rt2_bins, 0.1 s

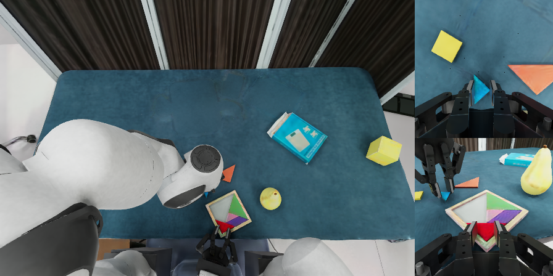R 133 -47 25, 87 -25 -42, -27 -96 1, 27. L 278 12 31, 1 2 -100, 48 -88 -1, 22. Camera 103 -9 866, 40 2 -91, 3 -100 -1

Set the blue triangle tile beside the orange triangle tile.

0 128 128 128 128 128 128 175 128 128 128 128 128 128 146
